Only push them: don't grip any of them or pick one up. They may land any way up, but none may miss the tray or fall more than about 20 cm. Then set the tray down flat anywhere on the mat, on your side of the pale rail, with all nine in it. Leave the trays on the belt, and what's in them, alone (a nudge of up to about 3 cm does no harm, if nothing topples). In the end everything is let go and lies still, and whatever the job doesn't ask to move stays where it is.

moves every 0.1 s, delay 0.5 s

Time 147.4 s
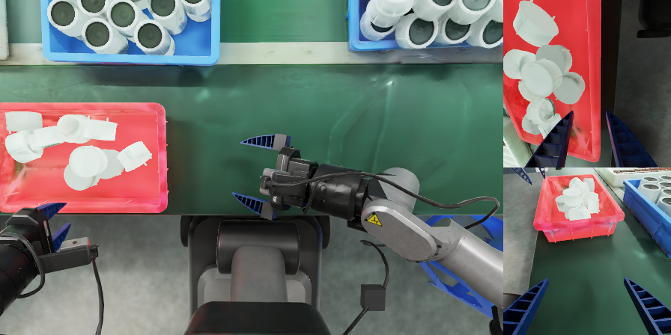C595 R496664235415550515517500599102e605602186 L407659212500596527499527404043e404579129

hold
hold
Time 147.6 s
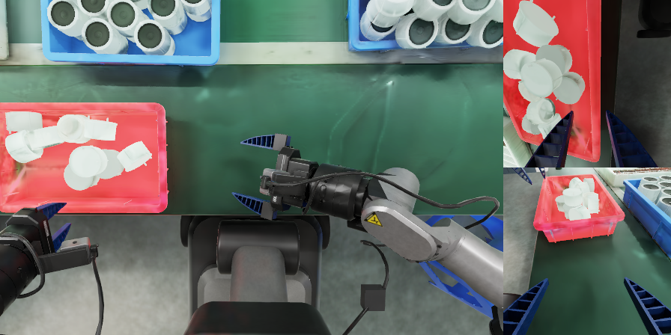C595 R496664235415550515517500599102e605602186 L407659212500596527499527404043e404579129

done
